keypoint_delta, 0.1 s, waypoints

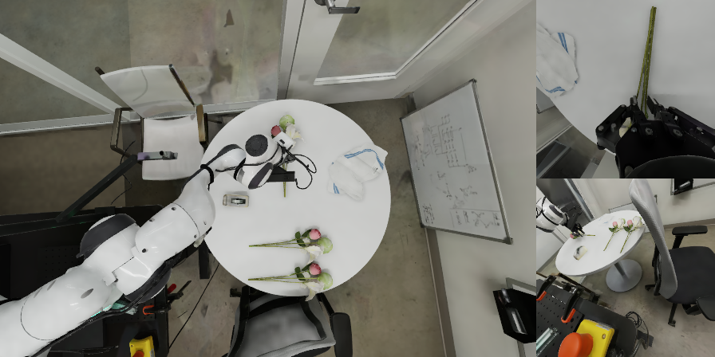R 71 926 141, 31 95 1, -95 31 -1, 29. Camera 961, 0 100 7, 100 0 0

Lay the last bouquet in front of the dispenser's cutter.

R495487494471510500526492501
